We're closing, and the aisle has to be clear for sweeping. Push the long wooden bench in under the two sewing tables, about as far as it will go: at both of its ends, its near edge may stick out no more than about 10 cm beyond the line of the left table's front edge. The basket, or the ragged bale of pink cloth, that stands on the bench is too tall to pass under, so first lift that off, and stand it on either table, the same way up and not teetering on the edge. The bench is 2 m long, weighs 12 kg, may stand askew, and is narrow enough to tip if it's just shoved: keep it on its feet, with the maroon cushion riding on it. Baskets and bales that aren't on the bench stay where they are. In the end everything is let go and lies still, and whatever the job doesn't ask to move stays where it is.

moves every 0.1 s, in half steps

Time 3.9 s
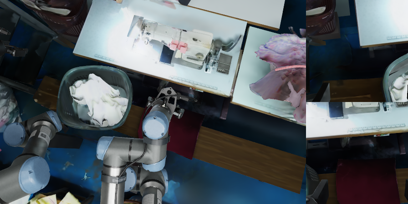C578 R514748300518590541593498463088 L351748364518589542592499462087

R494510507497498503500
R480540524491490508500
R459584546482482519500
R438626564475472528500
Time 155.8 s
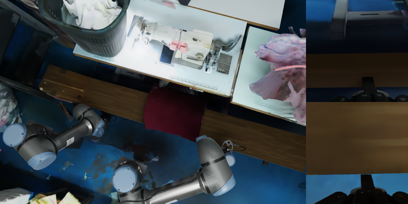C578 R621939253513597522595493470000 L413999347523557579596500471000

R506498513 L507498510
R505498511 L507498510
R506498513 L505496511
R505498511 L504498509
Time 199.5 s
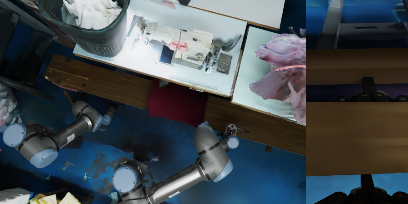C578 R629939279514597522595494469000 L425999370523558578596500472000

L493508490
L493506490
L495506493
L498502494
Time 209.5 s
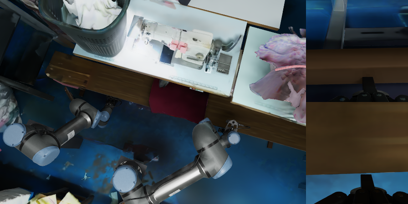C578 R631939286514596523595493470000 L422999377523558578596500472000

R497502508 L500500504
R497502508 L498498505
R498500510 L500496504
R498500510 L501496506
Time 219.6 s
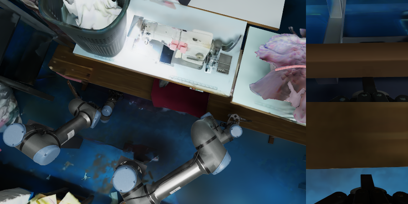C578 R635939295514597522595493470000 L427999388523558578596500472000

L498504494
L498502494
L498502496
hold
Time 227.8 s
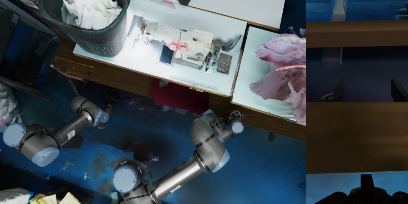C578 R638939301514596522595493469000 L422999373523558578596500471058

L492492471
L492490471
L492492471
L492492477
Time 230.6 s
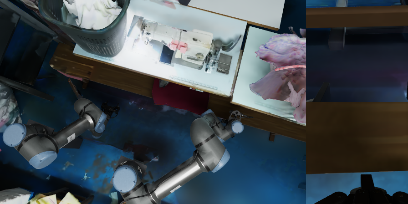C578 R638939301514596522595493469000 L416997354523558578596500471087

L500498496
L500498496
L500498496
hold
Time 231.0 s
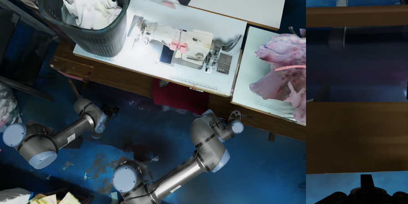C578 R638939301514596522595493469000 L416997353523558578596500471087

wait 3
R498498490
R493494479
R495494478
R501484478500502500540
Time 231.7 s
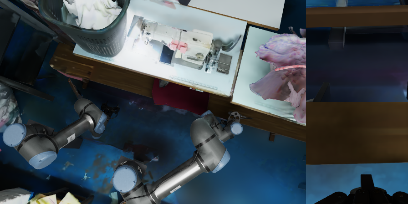C578 R636939299514597522595493470001 L416996353523558578596500471087

R502480475500502500540
R498474470500502500540
R499474468502500499530
R498476470502500499517
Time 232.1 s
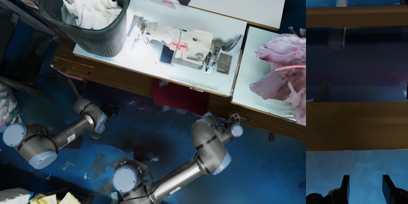C578 R635936296514597522595493470041 L416996353523558578596500471087

R501474471502500499540
R500470476499502498540
R500468476499502498540
R500468476500502500526
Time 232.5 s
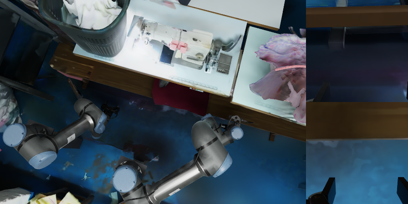C578 R634931291514597522595493470080 L416996353523558578596500471087

R502468475502500499514
R501468473
R501474478
R503484488
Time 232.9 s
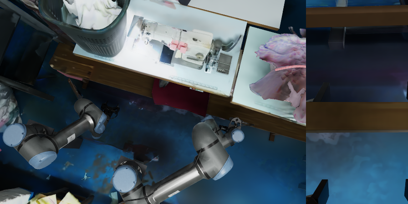C578 R633927288514597522595493470087 L416996353523558578596500471087

R504492494
R505496496
R505496496
R507494495
R507494495
R506496498
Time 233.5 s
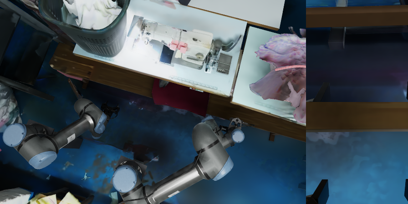C578 R633927287514596522595493470087 L416996353523558578596500471087

hold
hold
hold
hold
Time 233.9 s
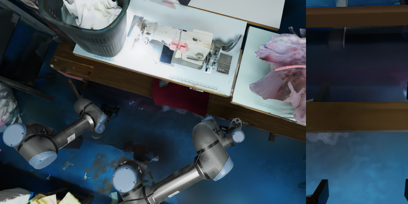C578 R634926287514596522595493470087 L416996353523558578596500471087

hold
hold
hold
hold
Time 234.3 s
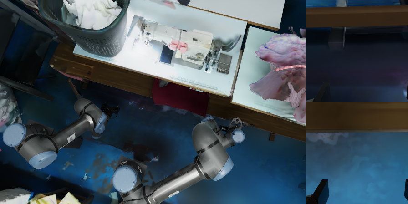C578 R634926287514596522595493470087 L416996353523558578596500471087

hold
hold
hold
hold
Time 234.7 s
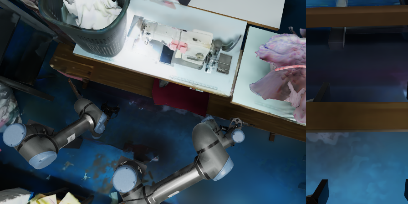C578 R634926287514596522595493470087 L416996353523558578596500471087

done
